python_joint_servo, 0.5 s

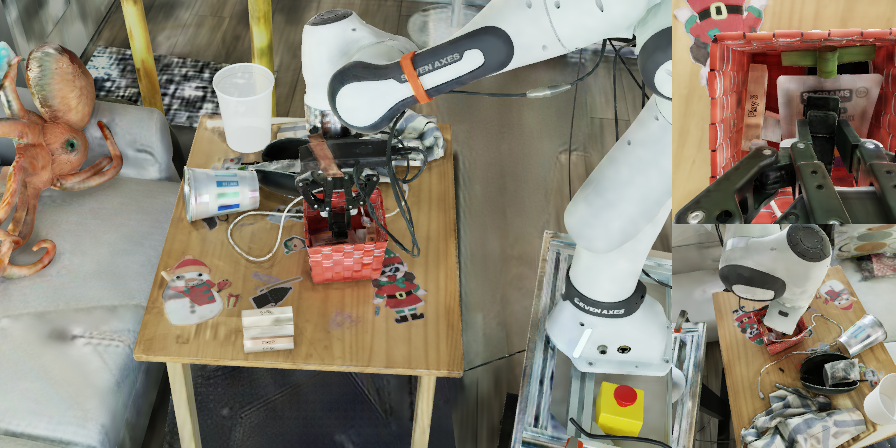R joints -29 -16 33 -135 22 115 62, 438 96 74, -10 21 -97, 93 36 -1, 25. Camera 173 1081 1066, 19 -69 -70, -96 -26 0
arm.servo_j([-0.498, -0.271, 0.580, -2.357, 0.377, 2.013, 1.088])
arm.gripper.move(0.025)

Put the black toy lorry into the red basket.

arm.servo_j([-0.491, -0.263, 0.590, -2.377, 0.377, 2.066, 1.113])
arm.gripper.move(0.044)
